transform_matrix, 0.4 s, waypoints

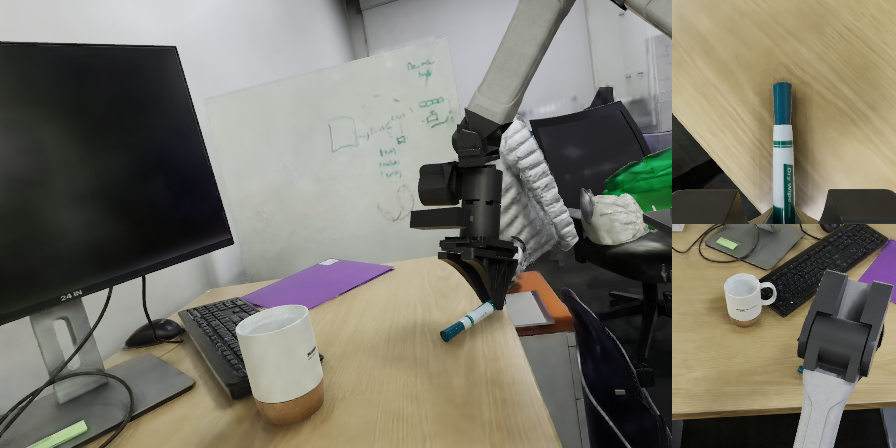R 351 -156 20, 25 30 -92, 68 -73 -5, 16. Camera 438 516 286, 19 -97 -15, -97 -15 -21
matrix: 0.691 0.679 0.250 0.351 0.613 -0.733 0.297 -0.156 0.384 -0.052 -0.922 0.020; gripper: 0.016

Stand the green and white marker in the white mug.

matrix: 0.437 0.849 0.296 0.441 0.888 -0.460 0.010 -0.148 0.145 0.259 -0.955 0.125; gripper: 0.000
